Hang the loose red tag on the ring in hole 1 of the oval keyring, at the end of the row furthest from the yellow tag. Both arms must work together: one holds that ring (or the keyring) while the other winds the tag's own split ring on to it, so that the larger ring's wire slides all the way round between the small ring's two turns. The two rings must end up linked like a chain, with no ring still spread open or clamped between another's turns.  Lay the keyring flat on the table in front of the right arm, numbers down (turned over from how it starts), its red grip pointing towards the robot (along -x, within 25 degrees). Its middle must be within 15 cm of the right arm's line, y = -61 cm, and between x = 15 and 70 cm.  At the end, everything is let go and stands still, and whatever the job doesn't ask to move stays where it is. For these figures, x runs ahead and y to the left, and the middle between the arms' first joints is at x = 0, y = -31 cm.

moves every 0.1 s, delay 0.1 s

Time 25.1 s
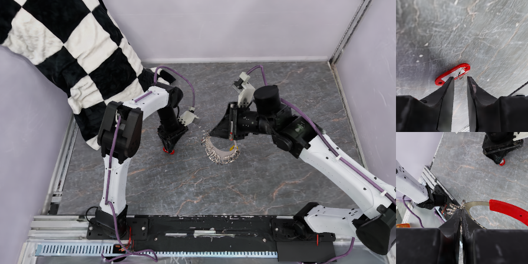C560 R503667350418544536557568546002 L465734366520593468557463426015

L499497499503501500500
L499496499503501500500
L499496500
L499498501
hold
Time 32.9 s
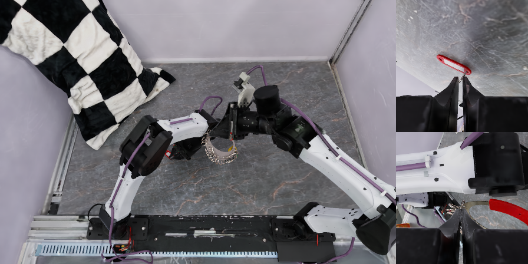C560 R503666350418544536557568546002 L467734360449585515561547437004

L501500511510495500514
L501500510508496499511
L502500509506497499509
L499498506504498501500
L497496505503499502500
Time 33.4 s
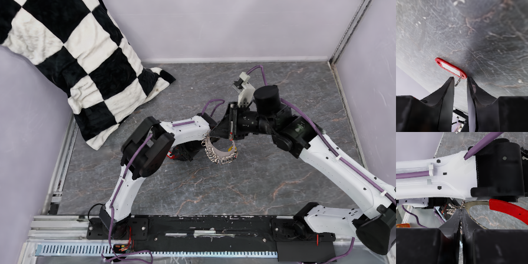C560 R503666350418544536557568546002 L468735361449583521563553443014

L497495504
L498495504
L499495502
L500496502
L500496501
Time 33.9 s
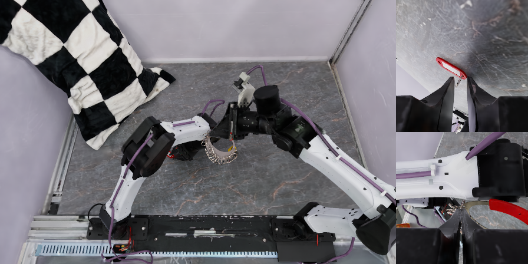C560 R503666350418544536557568546002 L468735362447582523562555445014

L500497501
L500497500
L500498500
hold
hold
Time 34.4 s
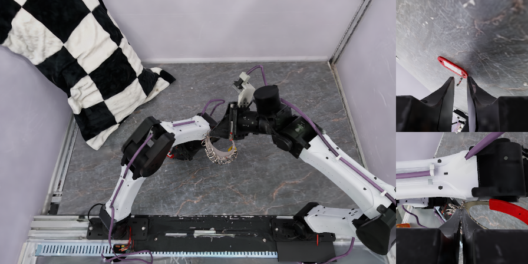C560 R503666350418544536557568546002 L468734362447582523562556445014

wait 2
L500498499499499491500
L501496498499499483500
L501494496499499475500
L504491496499500470500
L509492498501503467500
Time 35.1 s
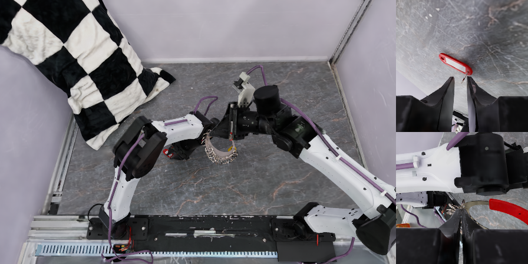C560 R503666350418544536557568546002 L465733361455587521569549446014

L511496499502505466500
L511501498503508467500
L513501500505509467500
L515501503508511467500
L516501504510512467500
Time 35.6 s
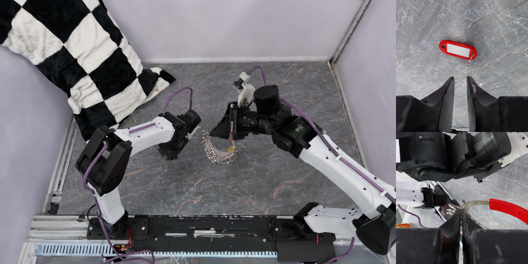C560 R503666350418544536557568546002 L462730358486596524581525447014

L517501506513514468500
L518500507515515469500
L519499509517516470500
L520497510520517471500
L520496511522518472500
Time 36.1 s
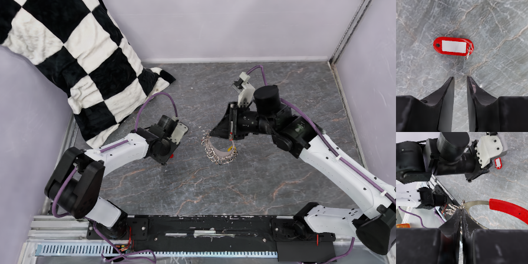C560 R503666350418544536557568546002 L461732356516592535581508441014

L521494511524519473500
L521492513526519474500
L521489514528519475500
L521487514523516480500
L500500500500500500500
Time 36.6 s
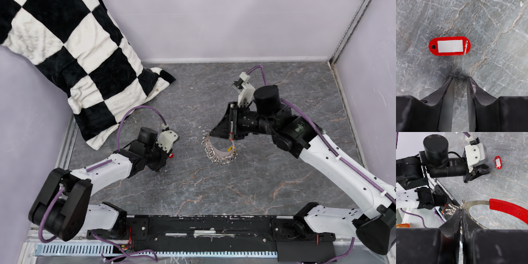C560 R503666350418544536557568546002 L459734356536581546576503435014

L500500500500500500500
L497500498496498504500
hold
L505499501
L507499501
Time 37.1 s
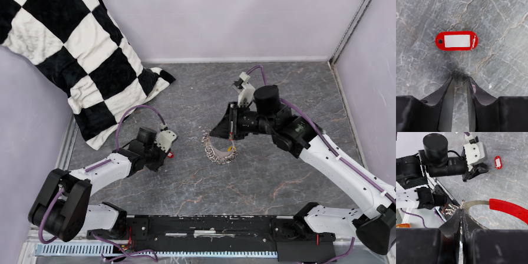C560 R503666350418544536557568546002 L457734355533582546576505436014

L507499501
L507492502
L506487502
L506487502
L506488503502501497500
L506491502502501497500
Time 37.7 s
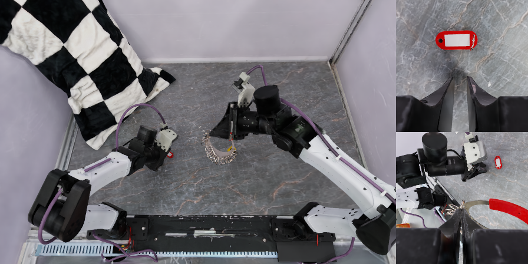C560 R503666350418544536557568546002 L457733355533583545577504436014

L506492502502501497500
L506492503502501497500
L506491504503501497500
L506492504503501497500
L505494503502501498500
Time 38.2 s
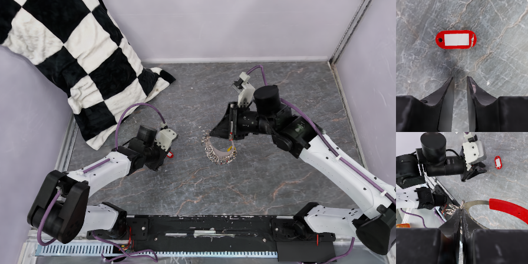C560 R503666350418544536557568546002 L458732355533583545577504436014

L504497502
L503499502
hold
hold
hold
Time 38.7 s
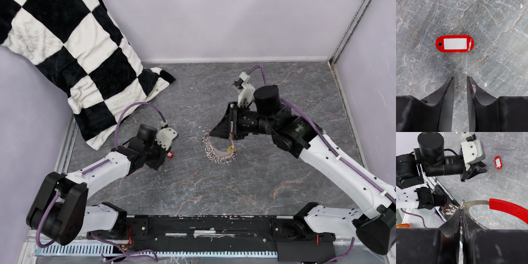C560 R503666350418544536557568546002 L459731356535582546576503435014

L504499503503503498500
L507497505505506496500
L509496506507508494500
L509497505509510493500
L507499503509511493500
L505501501509511494500
L503501501509511495500
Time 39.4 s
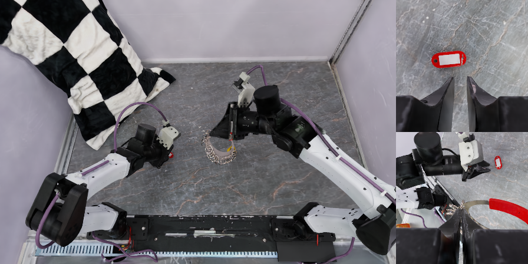C560 R503666350418544536557568546002 L463729358546575548571502429014

L504501502509510495500
L503502501508509495500
L503504502508508495500
L501506501506507496500
L500507500505506497500
